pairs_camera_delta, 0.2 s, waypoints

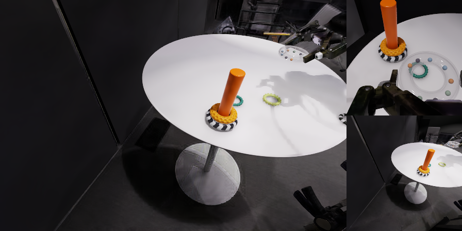R 369 -190 506, -83 45 33, -12 -73 68, 85. Camera 431, 0 -69 -73

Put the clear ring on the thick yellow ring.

position x=-33 y=+2 z=-31 rotation rx=+0.0 ry=+0.9 rz=-1.4 grip=-40
